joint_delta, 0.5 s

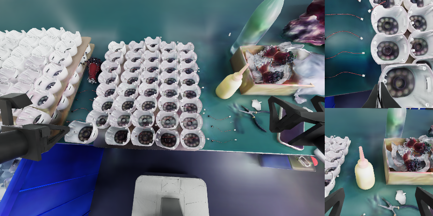R joints 32 -4 -2 127 -3 -25 1, 438 -247 191, 94 0 -35, 1 -100 2, 89. L joints -36 61 -2 -123 79 33 -26, 372 328 106, 49 -20 -85, -10 -98 17, 4. Camera 312 39 424, 40 4 -92, 4 -100 -2

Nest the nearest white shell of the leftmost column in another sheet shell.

R503501502501502502498500 L539454445470510505411496
